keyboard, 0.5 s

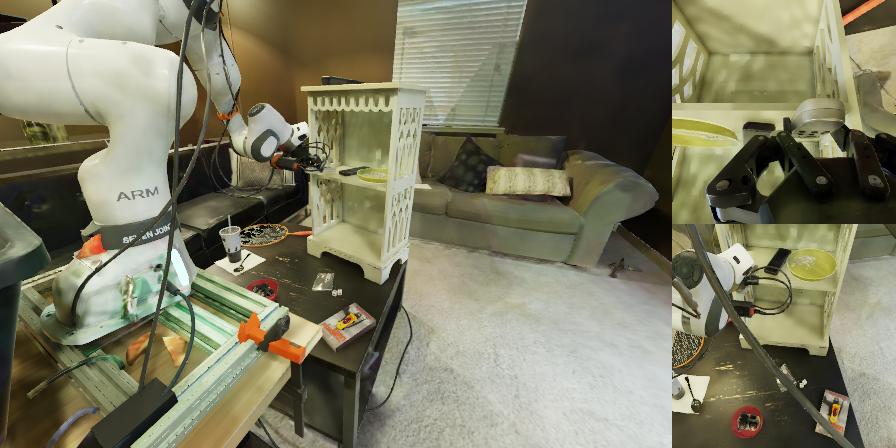R -81 240 1109, 50 67 55, -75 2 66, 46. Camera 674, 0 41 91, 100 0 0

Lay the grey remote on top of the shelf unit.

> a19 r14 s53 k8 q9 j4 x40
